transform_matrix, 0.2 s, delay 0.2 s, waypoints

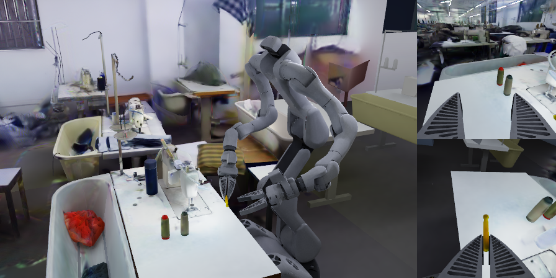R 349 215 104, 33 65 -68, 94 -29 17, 10. L 392 483 213, 87 -31 -38, -33 -94 0, 97. Camera 970 1690 992, -32 -88 -34, -94 34 0
right matrix: 0.086 0.941 0.328 0.349 0.701 -0.291 0.651 0.215 0.708 0.174 -0.684 0.104; gripper: 0.010
left matrix: 0.356 -0.334 0.873 0.392 -0.131 -0.943 -0.308 0.483 0.925 -0.005 -0.379 0.213; gripper: 0.097

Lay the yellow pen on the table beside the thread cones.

right matrix: 0.299 0.883 0.361 0.372 0.620 -0.467 0.631 0.306 0.726 0.035 -0.687 0.075; gripper: 0.003
left matrix: 0.356 -0.336 0.872 0.392 -0.132 -0.942 -0.309 0.484 0.925 -0.005 -0.380 0.212
